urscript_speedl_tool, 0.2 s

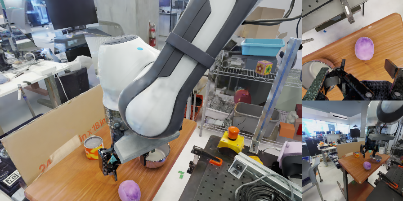R -58 427 366, 0 100 0, -82 0 -57, 83. Camera 529, 0 50 87, 100 0 0

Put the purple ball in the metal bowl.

speedl(in_tool([0.002, 0.019, 0.031, 0.00, 0.00, -0.02]), a=5)
rq_move(16)
